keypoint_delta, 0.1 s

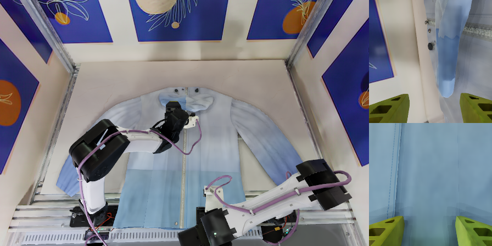R 81 779 108, 1 93 36, 100 0 -1, 44. L -53 771 525, 1 40 92, -4 92 -40, 44. Camera 857, -1 86 51, 100 1 0

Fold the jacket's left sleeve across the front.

R501497533510502495488502497 L483486473505503497496513497
